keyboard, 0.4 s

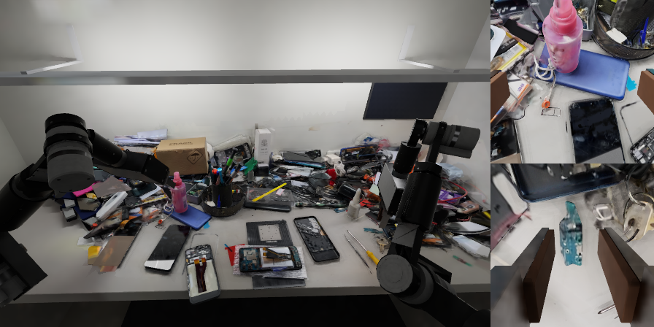R 415 506 527, 0 100 0, -28 0 -96, 24. L -240 373 538, 19 78 60, 96 -1 -29, 74. Base. Camera 557, 0 50 87, 100 0 0

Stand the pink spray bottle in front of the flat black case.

R> x1 L> d6 f35 w46 i2 e1
